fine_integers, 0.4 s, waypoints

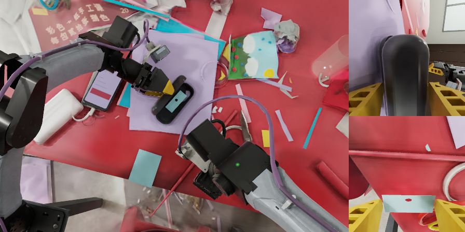R 206 -86 63, 4 5 -100, 91 -41 1, 59. L 385 69 51, -21 -93 -32, -15 -29 94, 50. Camera 147 9 736, 25 4 -97, 21 -98 2
20647,-8574,6294,-26216,-16928,-860,5876,38456,6918,5131,18726,-2907,-904,4961

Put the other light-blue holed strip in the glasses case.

26186,-4816,8655,-24975,-16051,-3780,5396,38469,6935,5110,18713,-2893,-912,4560
